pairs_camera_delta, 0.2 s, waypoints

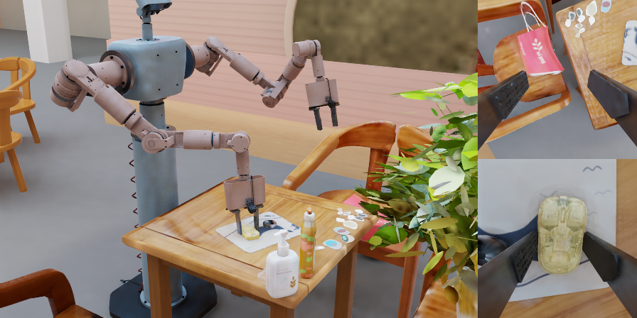R 33 249 1841, 8 98 19, -90 15 -41, 60. L 368 -141 2140, 17 98 10, -81 20 -55, 82. Camera 888, 0 -94 -34

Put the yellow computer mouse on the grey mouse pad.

R: position x=+0 y=+0 z=+0 rotation rx=+0.0 ry=+0.1 rz=+0.0 grip=+17 | L: grip=+1
